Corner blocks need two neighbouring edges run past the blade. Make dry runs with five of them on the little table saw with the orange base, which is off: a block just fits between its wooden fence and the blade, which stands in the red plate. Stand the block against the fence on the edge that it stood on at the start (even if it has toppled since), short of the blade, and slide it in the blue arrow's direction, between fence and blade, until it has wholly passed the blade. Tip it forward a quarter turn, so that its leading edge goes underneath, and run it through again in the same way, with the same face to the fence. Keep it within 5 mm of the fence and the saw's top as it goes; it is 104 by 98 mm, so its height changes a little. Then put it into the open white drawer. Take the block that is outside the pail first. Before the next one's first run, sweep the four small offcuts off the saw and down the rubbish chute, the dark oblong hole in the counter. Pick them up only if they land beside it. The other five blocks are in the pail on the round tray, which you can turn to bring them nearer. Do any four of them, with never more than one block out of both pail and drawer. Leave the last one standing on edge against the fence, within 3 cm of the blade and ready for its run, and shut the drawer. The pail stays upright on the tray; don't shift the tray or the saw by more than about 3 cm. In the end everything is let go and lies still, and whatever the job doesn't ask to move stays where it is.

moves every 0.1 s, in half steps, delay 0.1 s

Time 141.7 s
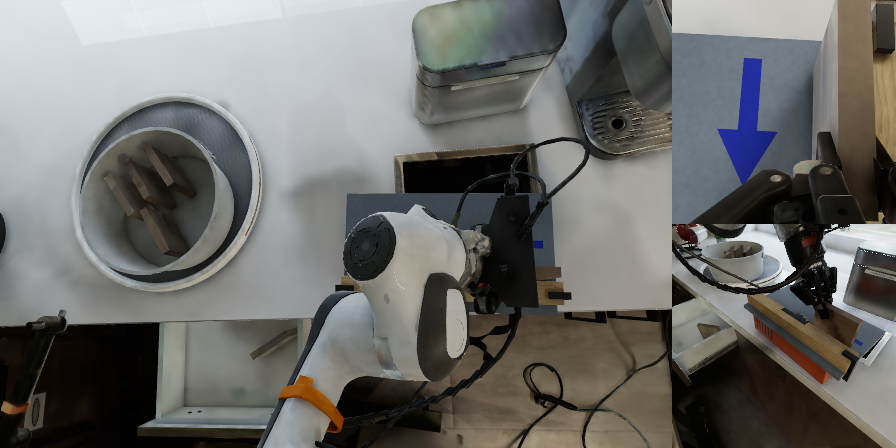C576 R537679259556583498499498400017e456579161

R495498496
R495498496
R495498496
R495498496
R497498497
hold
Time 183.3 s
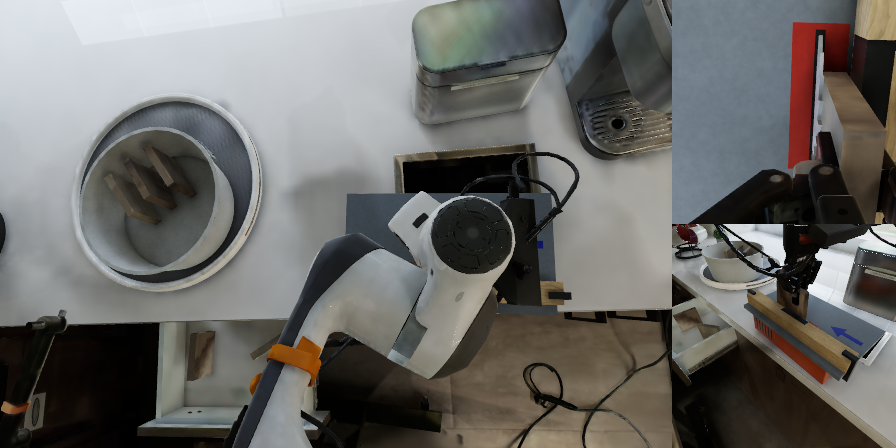C576 R512681261502600499496500400017e455579161

R467496497
R467496497
R468496498
R468496498
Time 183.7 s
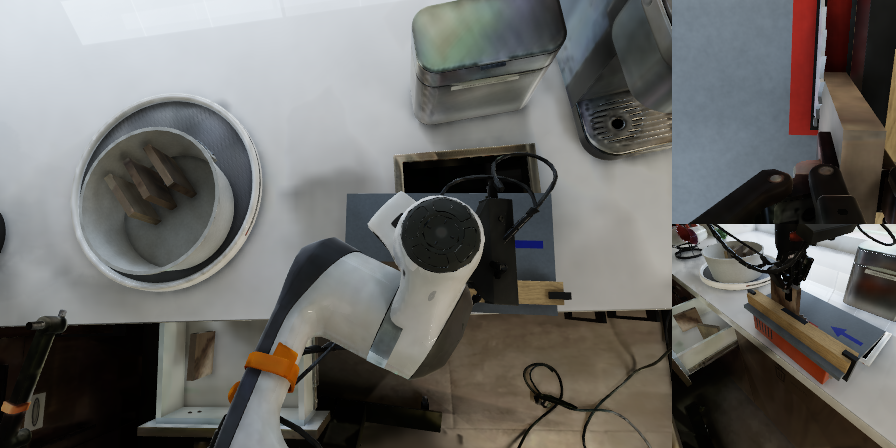C576 R505681261502600499496499400017e454579159

R468496498
R468496498
R468496500
R472496500
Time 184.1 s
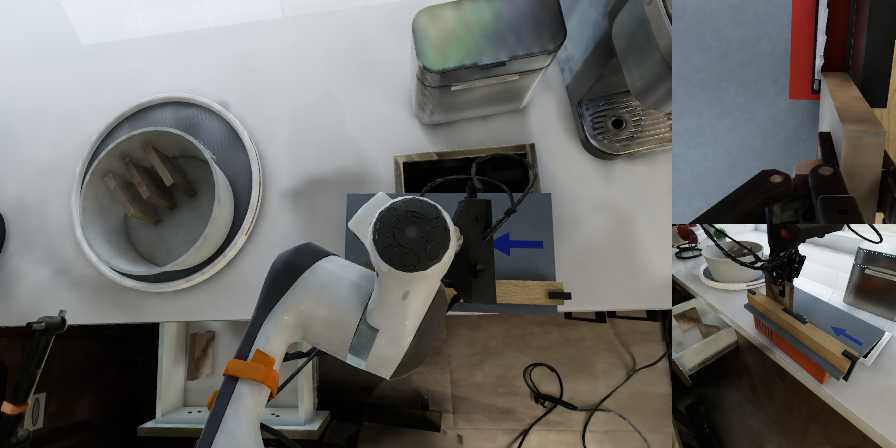C576 R499681261502600499496499400017e452578157

R477496499
R483496500
R492496499
R494496500
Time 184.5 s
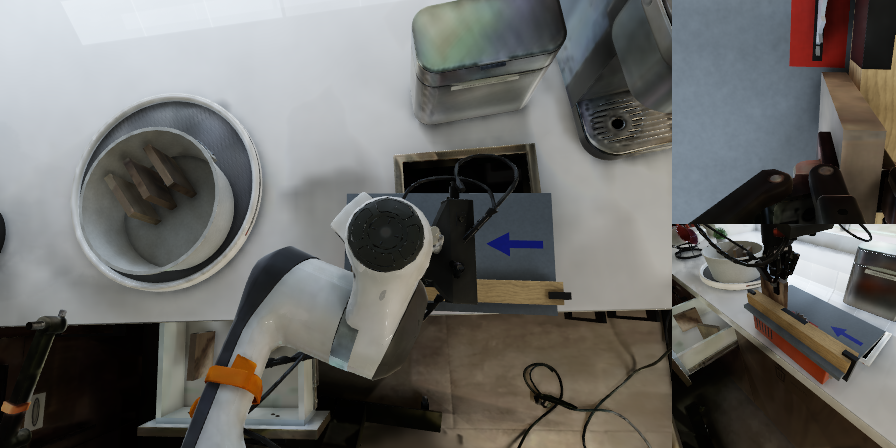C576 R495681261502600499496499400017e451578156

R494496500
R493496501
R497496501
R499494502
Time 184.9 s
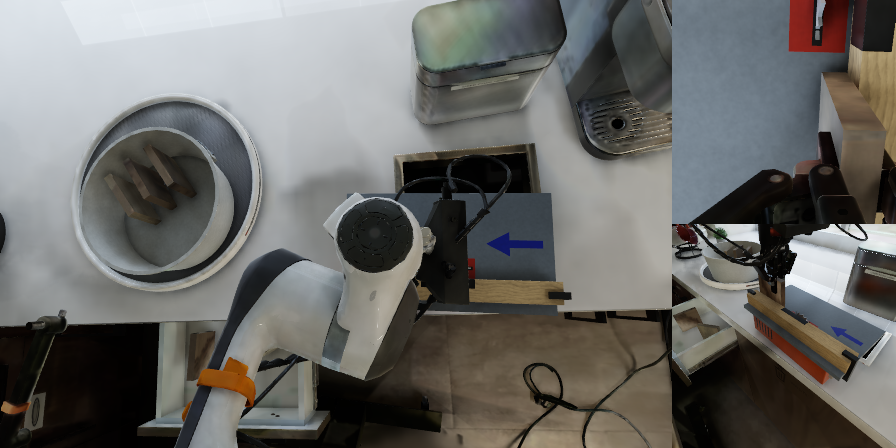C576 R492681261502600499496499400017e451577155

R501492503
R503492503
R506494502
R508494501498500495490
